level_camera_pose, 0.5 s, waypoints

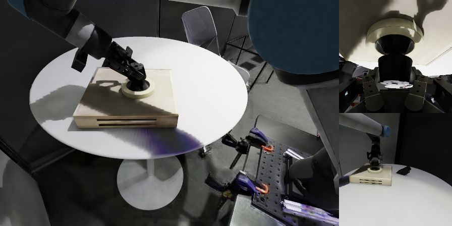R -86 262 467, 73 66 20, -26 0 97, 55. Camera 388, 5 69 73, 100 -7 0
R478565367573566520474500597055

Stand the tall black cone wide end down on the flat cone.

R479570367573566520474499597015
